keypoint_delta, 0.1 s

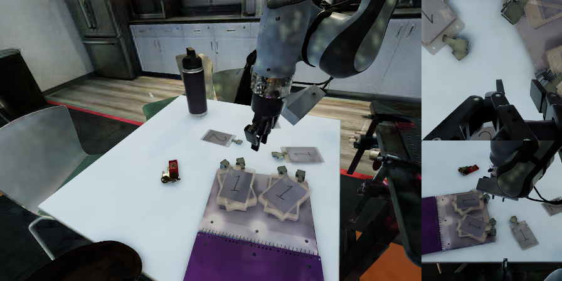R 112 371 456, -5 100 8, -69 2 -72, 36. Camera 467, -5 61 79, 100 7 0

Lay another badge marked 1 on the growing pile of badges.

R460501486528498484508502532
